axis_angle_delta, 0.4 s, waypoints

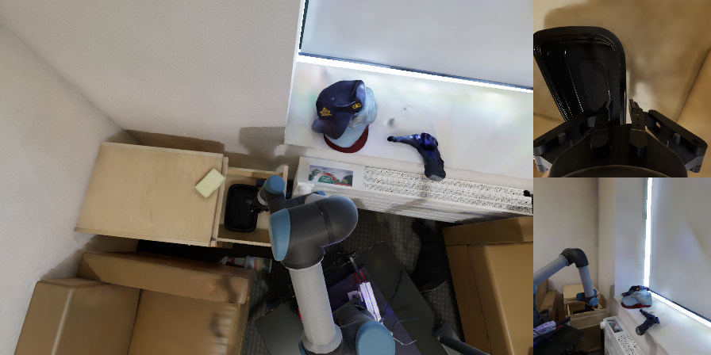R 565 75 -166, -4 35 -94, -59 -77 -26, 30. Camera 377 134 1226, 21 -12 -97, -51 -86 0

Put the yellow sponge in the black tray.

position: 1.0 0.8 8.8; rotation: -0.42 0.38 -0.83 1.7; gripper: 3.0
